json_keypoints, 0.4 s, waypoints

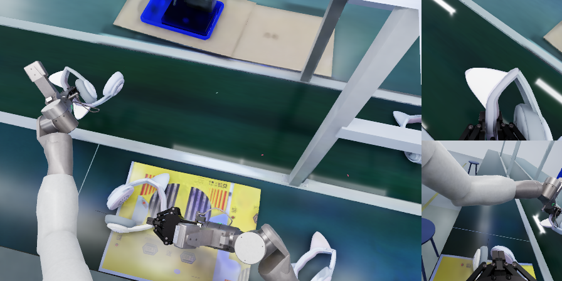R 230 207 260, 3 97 -23, 97 3 22, 0. L 607 646 122, 67 42 -61, 64 -74 19, 14. Camera 105 25 1091, 41 10 -91, 23 -97 0
{"right": {"points": [226.9, 90.4, 288.0, 220.5, 206.7, 257.7, 240.0, 207.2, 262.2]}, "left": {"points": [526.3, 594.9, 194.2, 618.1, 633.1, 124.9, 596.1, 658.6, 118.2]}}

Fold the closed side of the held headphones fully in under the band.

{"right": {"points": [228.6, 90.4, 287.3, 220.8, 206.9, 257.7, 240.3, 207.6, 262.2]}, "left": {"points": [563.3, 541.9, 173.8, 631.2, 592.3, 88.1, 615.5, 604.3, 85.0]}}
